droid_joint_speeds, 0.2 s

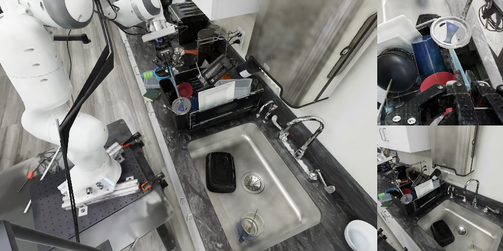R joints 38 11 -2 -115 -28 96 -16, 444 173 255, -6 -64 -77, -88 39 -25, 10. Camera 120 -489 841, 32 51 -80, 85 -53 0

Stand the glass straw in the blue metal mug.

[0.11, 0.12, 0.08, 0.63, 0.07, -0.53, -0.06, 1.00]
